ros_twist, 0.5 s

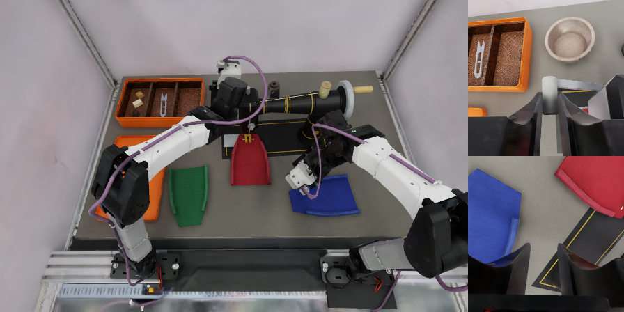R 269 -164 114, 2 50 -87, 71 60 36, 33. L 467 86 202, 91 12 -41, 6 -99 -15, 17. Camera -100 10 858, 49 4 -87, 2 -100 -4

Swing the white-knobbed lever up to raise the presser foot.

right_twist: {linear: {x: 0.000, y: -0.001, z: 0.000}, angular: {x: 0.00, y: 0.00, z: 0.00}}
right_gripper: {position: 0.032}
left_twist: {linear: {x: -0.010, y: 0.010, z: -0.045}, angular: {x: -0.03, y: 0.12, z: 0.00}}
left_gripper: {position: 0.002}
